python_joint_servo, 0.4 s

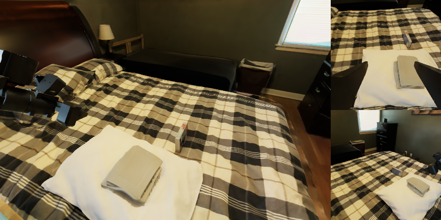R joints -1 69 73 -43 -1 0, 354 -4 402, 78 0 -63, -1 -100 -2, 86. Camera 101 -466 697, 74 38 -55, 47 -89 1
arm.servo_j([-0.018, 1.212, 1.279, -0.752, -0.014, 0.008])
arm.gripper.move(0.086)

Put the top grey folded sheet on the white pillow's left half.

arm.servo_j([-0.049, 1.426, 1.425, -0.852, -0.004, -0.095])
